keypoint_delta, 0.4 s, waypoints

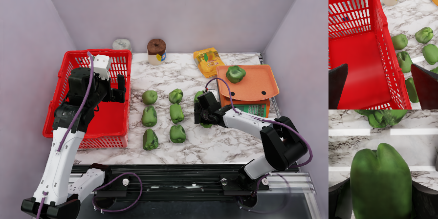R 199 908 457, -3 83 56, 100 1 4, 70. L -201 621 449, 19 44 88, 98 0 -22, 104. Camera 959, 0 87 49, 100 0 0

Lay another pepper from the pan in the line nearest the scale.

R499508499543497507462496502 L500500500500500500500500500
